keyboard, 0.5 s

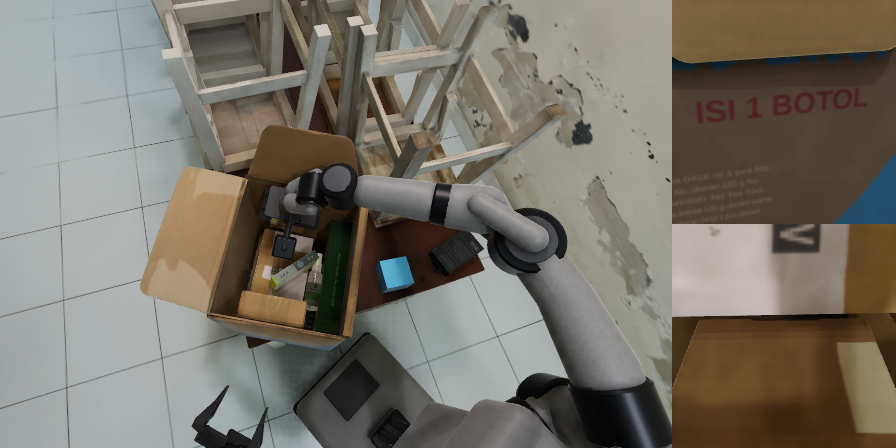R -37 725 310, -11 99 11, -98 -13 13, 75. L -110 802 -68, 43 -10 90, 90 0 -43, 89. Base. Camera 1068, 9 92 38, 100 -9 0

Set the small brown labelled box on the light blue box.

R> d2 r97 s15 e1 l1 x8
